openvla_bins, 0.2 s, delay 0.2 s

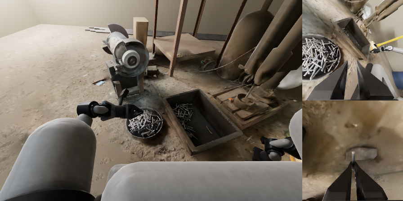R 543 324 643, 5 64 77, 86 36 -36, 7. L -56 60 639, 83 8 55, 56 -13 -82, 23. Base. Camera 748, 0 -69 -72

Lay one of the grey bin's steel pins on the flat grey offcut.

126 132 128 126 127 128 0 128 128 128 128 128 128 67 128 128 128
